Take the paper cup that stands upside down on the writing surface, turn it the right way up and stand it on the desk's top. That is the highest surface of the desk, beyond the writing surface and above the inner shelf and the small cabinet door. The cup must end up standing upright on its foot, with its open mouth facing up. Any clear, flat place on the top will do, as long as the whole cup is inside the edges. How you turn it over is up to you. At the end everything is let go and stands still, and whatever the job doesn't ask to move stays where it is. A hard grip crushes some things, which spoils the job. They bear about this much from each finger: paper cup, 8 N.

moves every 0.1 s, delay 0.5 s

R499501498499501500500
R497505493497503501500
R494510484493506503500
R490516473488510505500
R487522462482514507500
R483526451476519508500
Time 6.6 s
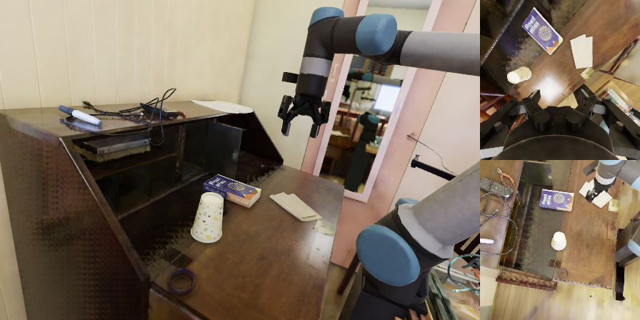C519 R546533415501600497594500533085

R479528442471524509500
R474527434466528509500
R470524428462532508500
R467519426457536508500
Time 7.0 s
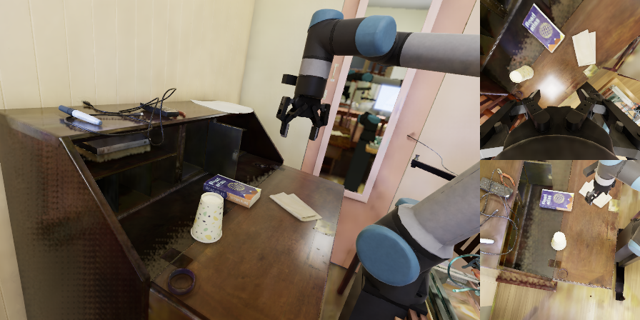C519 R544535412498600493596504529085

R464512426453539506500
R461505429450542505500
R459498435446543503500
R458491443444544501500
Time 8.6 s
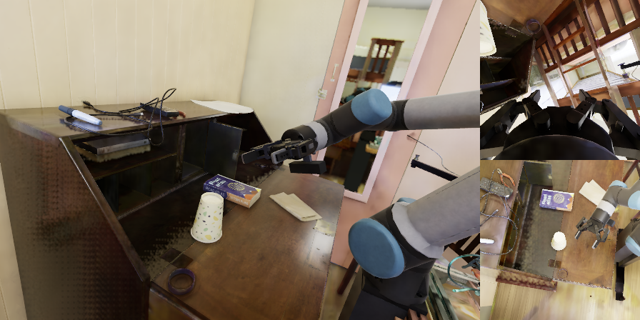C519 R512537368423516438552459425085

R499503518479512500500
R500503512487507500500
R500502507492504500500
R501502504496502500500
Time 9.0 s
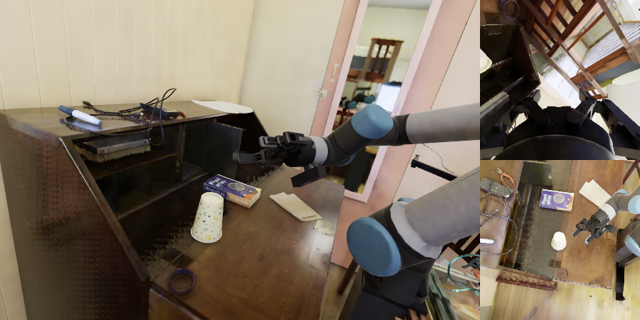C519 R508535376409494458533428439085

R501502502
R501502501
hold
hold
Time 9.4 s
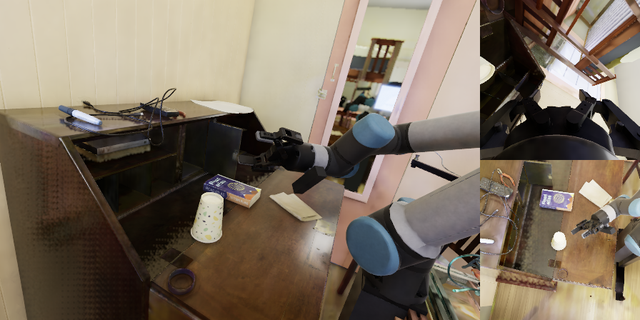C519 R507535380406488468528420448085

hold
hold
hold
hold
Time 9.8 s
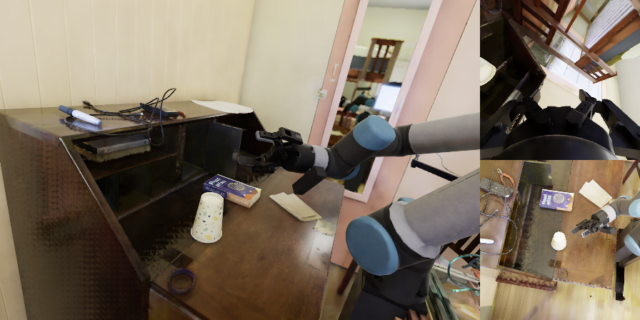C519 R508535380406488469527418449085

R499499500499500500500
R497498500496501500500
R495496501491501500500
R492494502486502501500
R489493503479502501500
R486492504473503501500
R483493505467503501500
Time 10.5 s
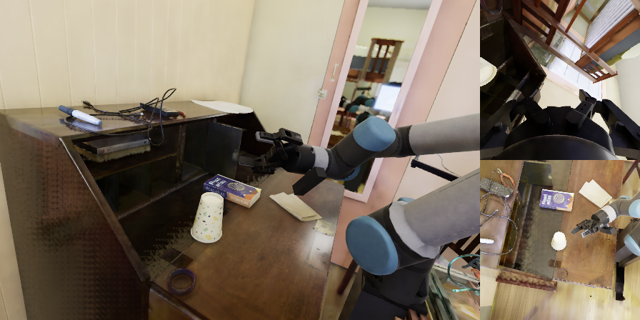C519 R508535380406488470527418450085

R481495506462504501500
R480498507457504501500
R479503508453505501500
R479509509450505501500
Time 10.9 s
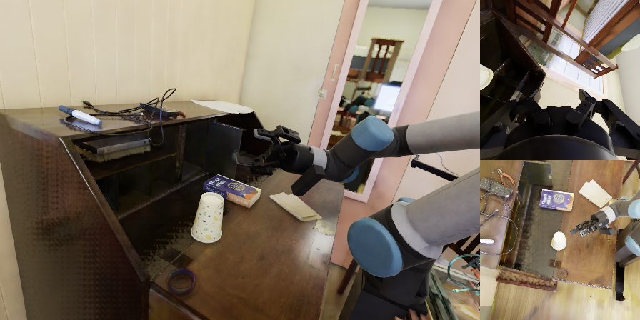C519 R506534381405484473527413458085

R479515509447505501500
R481523509445506500500
R483531507444507500500
R486539506444508499500
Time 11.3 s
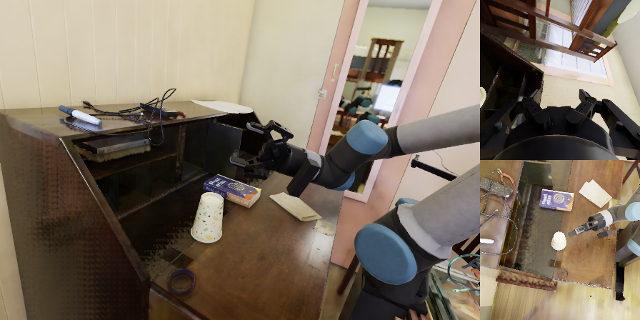C519 R502533382405476482527405485085

R490546503444509499500
R494553501445509500500
R500558499447511500500
R505562497450512500500
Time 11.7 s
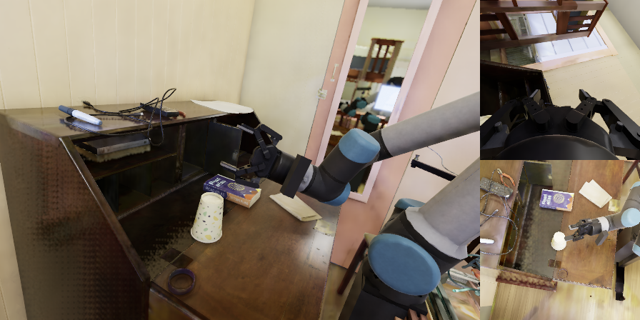C519 R497536385404471498527407526085

R511564494453513500500
R516564493456514501500
R521563491460514501500
R525560491464515502500
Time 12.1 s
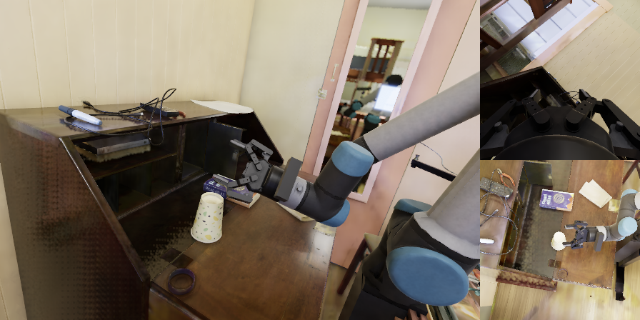C519 R494547386405476518530429563085

R528556491468515502500
R529551491472514503500
R529545491477513503500
R528539492481512503500
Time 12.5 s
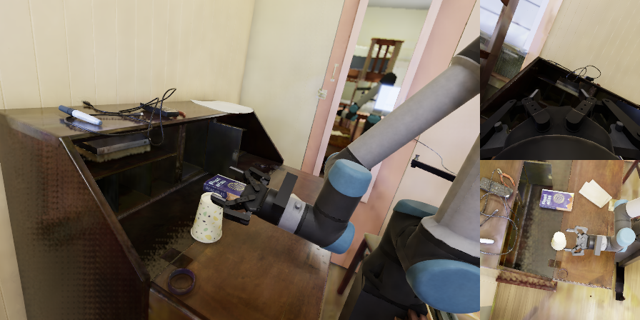C519 R496562385408487536538459583085

R525532493485510503500
R521525494488508502500
R515517496491506502500
R509511497494504501500
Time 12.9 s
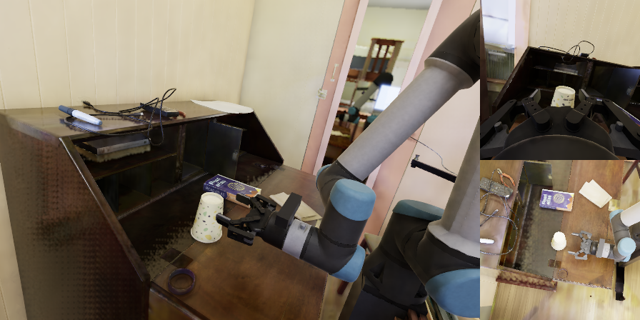C519 R504577383414499551550486585085

R505506498497502501500
R502503498
R500502499
R500501499
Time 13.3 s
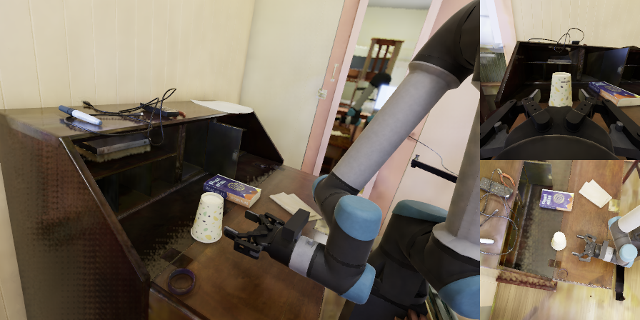C519 R510584382418504558557497582085

hold
hold
hold
hold
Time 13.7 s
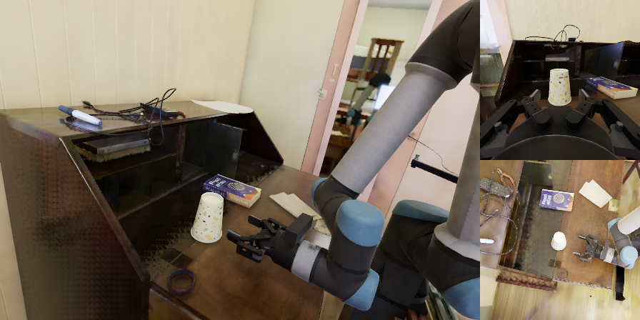C519 R511586382419505559559500581085

R476500514500501500500
R434501545500504499500
R414501564500506499500
R424501558500505499500
R447501544500504500500
R470501527
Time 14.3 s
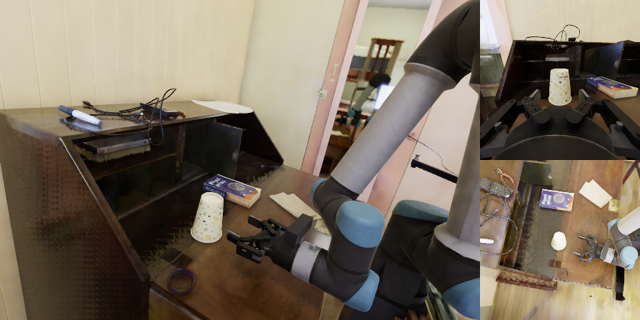C519 R511586382419505559559500581085

R485500515
R493500508
R497500505
R499500503
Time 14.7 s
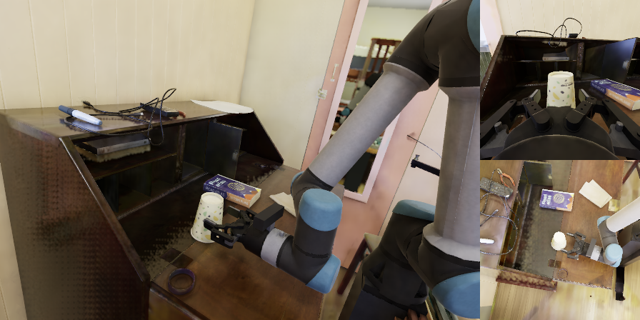C519 R495586392421505562562500579085

hold
hold
hold
hold
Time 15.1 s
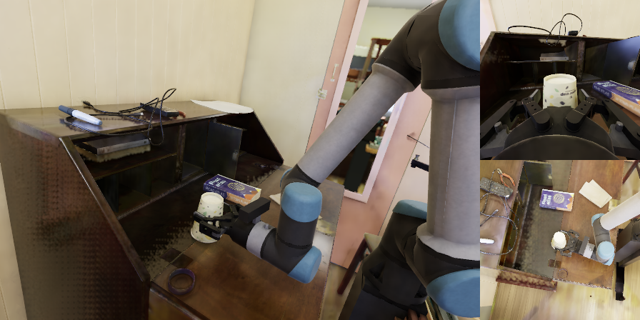C519 R489586397422505563563500578085

hold
hold
R501500499500500500486
R500500499500500500486
R500500499500500500486
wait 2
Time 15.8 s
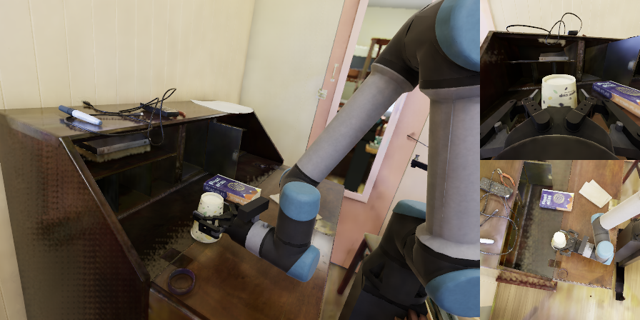C519 R489586398422505563563500578085

hold
hold
R500503500
R500506500
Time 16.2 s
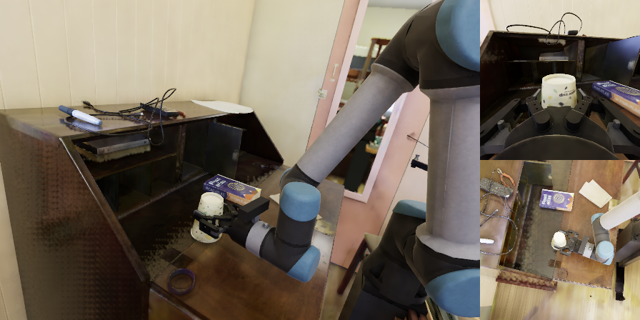C519 R489587398422505563563500578073

R500508500
R500509500
R500509500
R500507500
R500505500
R501505500
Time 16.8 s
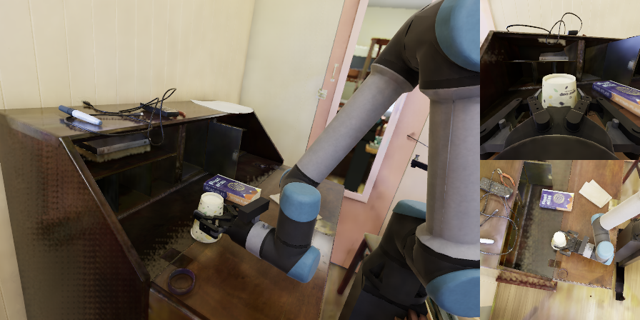C519 R489587397422505563563500578071

R501504500
R501500500
R501495500
R501489500
